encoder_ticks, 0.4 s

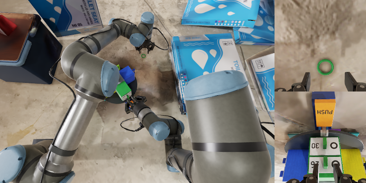R joints 1 -133 -138 35 49 -136, 299 38 168, 63 44 -65, -57 82 0, 27. L joints -117 -163 -42 -67 90 333, 702 -60 54, 0 0 -100, -1 -100 0, 59. Camera 75 7 945, 33 -1 -94, -1 -100 1
2060,539,476,2441,2605,496,27,717,196,1569,1284,3072,5841,59

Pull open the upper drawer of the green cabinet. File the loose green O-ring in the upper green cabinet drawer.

2050,522,490,2450,2611,485,26,718,181,1572,1295,3071,5841,59
